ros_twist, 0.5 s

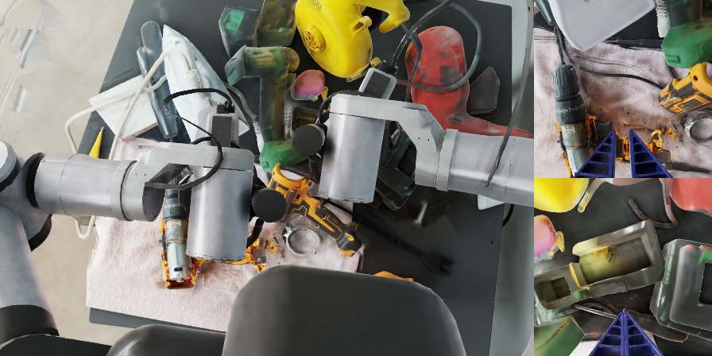R 394 -80 120, 34 -11 -93, -31 -95 0, 2. L 278 111 154, 23 7 -97, 9 -99 -5, 14. Camera 125 27 1145, 18 2 -98, 12 -99 0

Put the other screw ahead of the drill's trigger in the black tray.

right_twist: {linear: {x: 0.077, y: -0.027, z: -0.087}, angular: {x: -0.01, y: -0.04, z: 0.01}}
right_gripper: {position: 0.000}
left_twist: {linear: {x: -0.052, y: -0.004, z: -0.083}, angular: {x: 0.03, y: 0.06, z: 0.60}}
left_gripper: {position: 0.014}
